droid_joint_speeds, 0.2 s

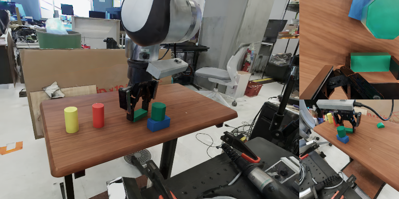R joints -4 27 12 -129 -14 155 -4, 531 83 13, 0 0 -100, -40 92 0, 60. Camera 112 310 273, 78 -49 -40, -50 -86 9

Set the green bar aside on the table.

[0.01, -0.01, 0.00, -0.01, -0.01, 0.01, 0.00, 0.01]
